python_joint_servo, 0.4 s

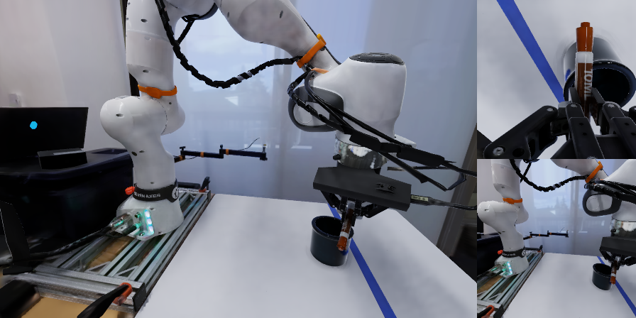R joints -7 9 -4 -134 30 144 -100, 529 -58 153, 12 27 -96, -90 44 0, 17. Camera 339 -498 414, -17 95 -28, 98 17 0
arm.servo_j([-0.118, 0.162, -0.072, -2.335, 0.522, 2.519, -1.737])
arm.gripper.move(0.017)

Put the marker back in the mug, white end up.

arm.servo_j([-0.176, 0.119, -0.001, -2.374, 1.025, 2.349, -2.188])
arm.gripper.move(0.000)
